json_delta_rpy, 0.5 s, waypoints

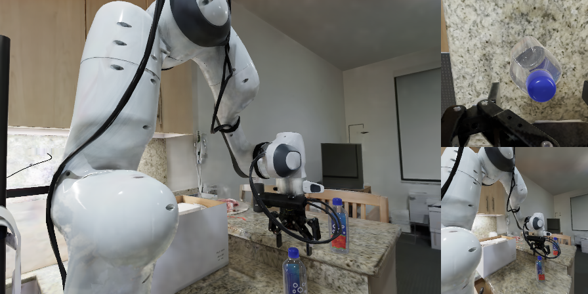R 512 -14 173, -2 0 -100, -1 100 0, 88. Camera -119 -338 465, 72 69 3, 69 -72 -4

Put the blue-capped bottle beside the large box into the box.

{"arm": {"position": {"x": -0.4, "y": 1.7, "z": -4.9}, "rotation": {"roll": 0.0, "pitch": -0.9, "yaw": 0.0}}}
